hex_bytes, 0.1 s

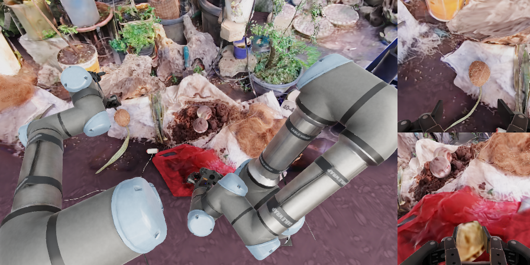R 20 866 374, 7 66 75, 93 23 -29, 42. L -392 719 589, -15 92 37, 93 0 38, 87. Camera 942, -1 83 56, 100 1 0

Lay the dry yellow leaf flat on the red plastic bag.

7E080D820800800800F68800800800800800800007
